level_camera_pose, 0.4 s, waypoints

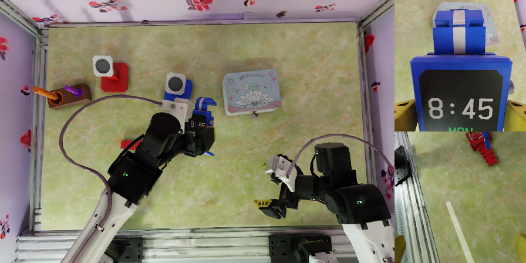R 169 663 -78, -76 65 -1, 34 40 85, 93. L 4 647 70, 58 69 43, 81 -53 -23, 66. Camera 862, 0 100 9, 100 0 0
R542666230424565499534540585093 L501662267558569543581447477066

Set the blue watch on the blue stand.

R542672231441581497520517596093 L498670275526585546596481481052
